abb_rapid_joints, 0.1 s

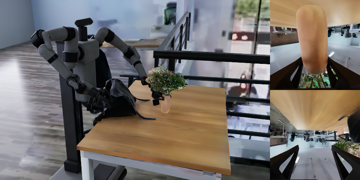R joints -92 93 -127 -115 -107 18 -2, 319 -304 195, 81 22 -54, -27 96 0, 89. L joints -44 36 -72 -83 -124 19 -8, 564 31 137, 80 -56 -21, 57 82 0, 57. Camera 971 -1646 817, -33 88 -34, 94 35 0
T_ROB_R: MoveAbsJ [-92.1,93.1,-126.9,-114.7,-106.8,17.8,-1.6], vmax, fine, tool0;
T_ROB_R: g_MoveTo 88.7;
T_ROB_L: MoveAbsJ [-44.1,36.2,-72.3,-83.0,-123.8,19.2,-8.1], vmax, fine, tool0;
T_ROB_L: g_MoveTo 57.4;

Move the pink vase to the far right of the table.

T_ROB_R: g_MoveTo 90.0;
T_ROB_L: MoveAbsJ [-45.5,31.3,-74.4,-79.9,-123.4,19.4,-8.2], vmax, fine, tool0;
T_ROB_L: g_MoveTo 16.8;
